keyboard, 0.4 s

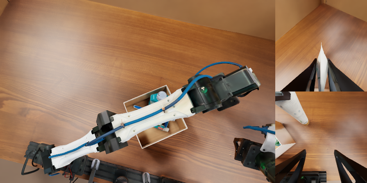R 352 577 -16, 12 89 43, 97 0 -26, 73. L 302 574 160, 61 74 27, 41 0 -91, 26. Camera 763, 0 96 26, 100 0 0

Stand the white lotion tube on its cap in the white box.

L> a1 f2 w1 x26
